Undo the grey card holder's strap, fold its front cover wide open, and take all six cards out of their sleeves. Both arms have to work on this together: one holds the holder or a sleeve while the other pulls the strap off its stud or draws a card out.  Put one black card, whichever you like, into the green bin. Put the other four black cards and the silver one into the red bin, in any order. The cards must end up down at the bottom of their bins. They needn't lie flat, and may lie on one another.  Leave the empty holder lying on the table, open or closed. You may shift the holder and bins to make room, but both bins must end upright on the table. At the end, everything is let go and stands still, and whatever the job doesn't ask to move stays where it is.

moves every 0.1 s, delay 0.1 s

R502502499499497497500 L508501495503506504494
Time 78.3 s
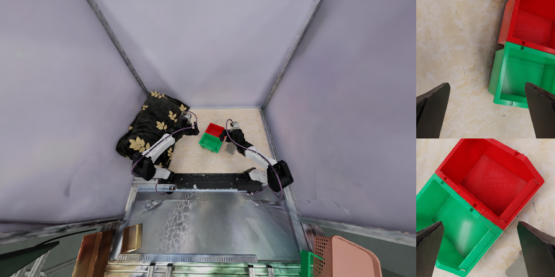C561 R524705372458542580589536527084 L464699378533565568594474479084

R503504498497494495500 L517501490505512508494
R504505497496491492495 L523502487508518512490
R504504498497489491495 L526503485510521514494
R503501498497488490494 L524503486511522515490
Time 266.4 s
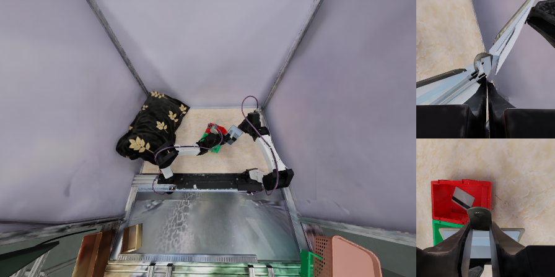C561 R553682376494566575579549463020 L535695360576520561544414474001

R498508508492494503490 L499501496
R498506505494495502490 L499501497
R497506505494495502490 L498501496
R497505505494495502490 L498499495
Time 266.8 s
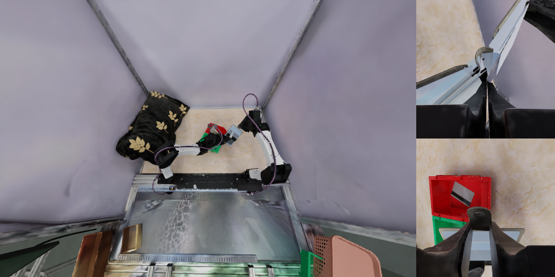C561 R553684379489571570579549463020 L535696360576521562544414474001

R498505504495495501490 L498499495
R498506504494495502490 L498499494
R497506504493495502490 L498498493
R498504504494495502490 L499497493
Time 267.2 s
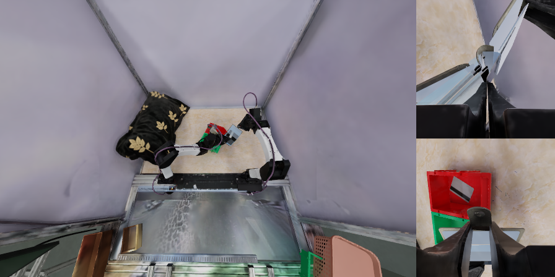C561 R553685380485575565579548463020 L534696359576521562544414475001

R498504503496496501490 L499498493
R498503500498498501490 L499497493
L499496493
L499496494
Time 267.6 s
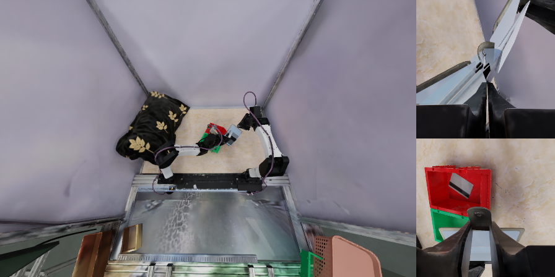C561 R552686381483577562579548463020 L534697359576521562544414475001

L499495494
L500495495
L500495496
L500496497
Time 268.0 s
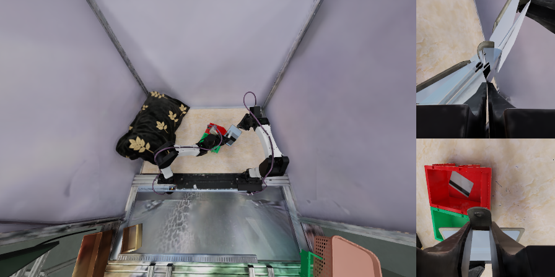C561 R552686380482577562579548463020 L534697359575521562545414475001

L500496498
L501496498
R502501501 L501497498
R502501501 L501497499
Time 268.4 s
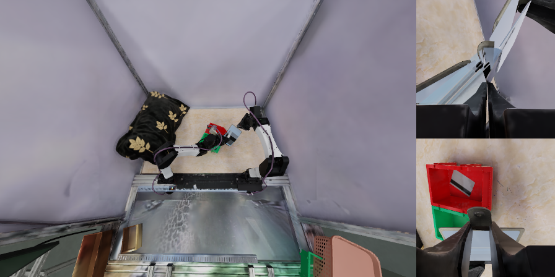C561 R552686380481577562579549464020 L533696358575521562545414475001

R502501501 L502497499
R502501501 L502498499
R502501501 L502498499
L502498499
L501497499
L501497499
L501497499
L501497499
L502496500501501500514
L503495500501501500509
L503495502501500500506
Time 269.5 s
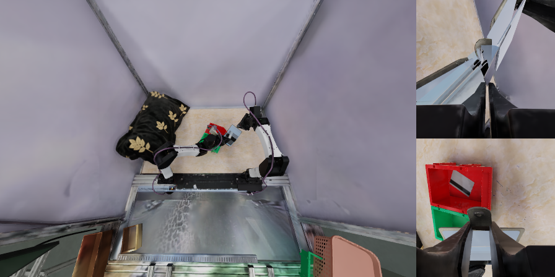C561 R552686381482577562580548463020 L534696356577521561544414474011

L502496509
R499499499 L501497513
R499499498 L501499514
R499500498 L500502513500498502500
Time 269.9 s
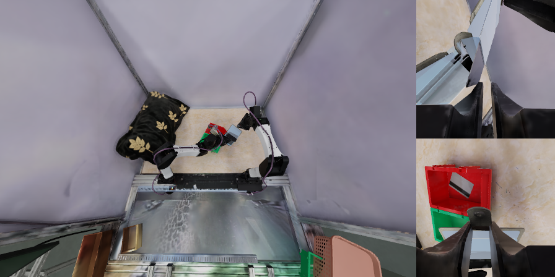C561 R552686381482577562580548463020 L536692356578518560541413472009

R499500499 L498507512499498503500
L497510511499497503500
L497511511499497503500
L497510511499497503500
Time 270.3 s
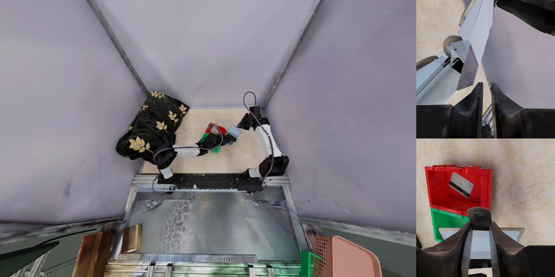C561 R552686381482577562580548463020 L536692356578518559541413472009

L496510513499496503500
L498510510499497503500
L498509509500497503500
L498510507500498503500
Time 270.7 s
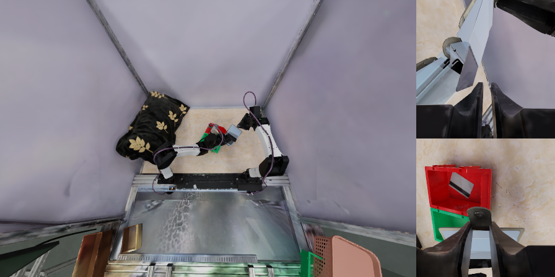C561 R552686381482577562580548463020 L537692357578518560541413473009

L498509505
L498505503
L499501502
hold
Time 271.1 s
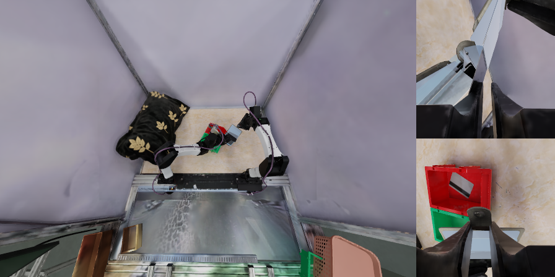C561 R552686381482577562580548463020 L536694358577521560544414473009

hold
hold
L500497498500500499505
L501495496500500499505
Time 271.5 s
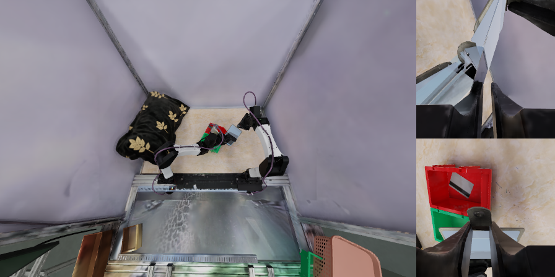C561 R552686381482577562580548463020 L536694358577521561544414473009

L499496492500500499505
L497497489
L494499487
L491501486
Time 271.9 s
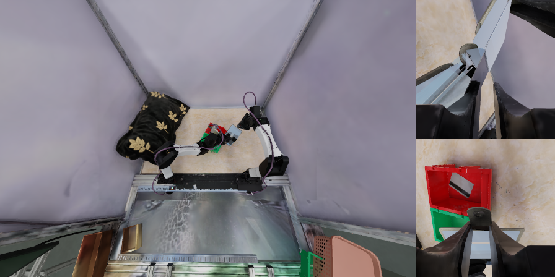C561 R552686381482577562580548463020 L535695359576521562545415474014

L491501484
L493498487
L495496491501501496500
L496493493501501496500
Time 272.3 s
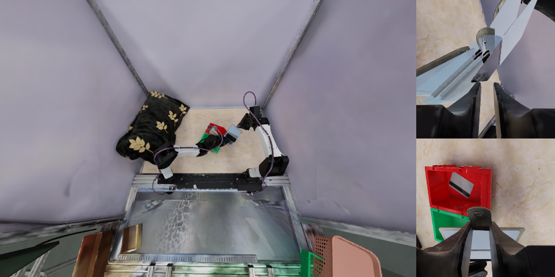C561 R552686381482577562580548463020 L533699357575524562548416475014

L497492495501501496500
L498492497501501496500
L498492497501501496500
L499492495501502496500
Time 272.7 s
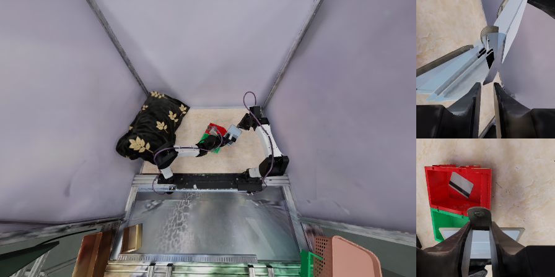C561 R552686381482577562580548463020 L533699357575524562547416475014

L499493494501502496500
L499493494501502496500
L499494494501502496500
L499495494501502497500
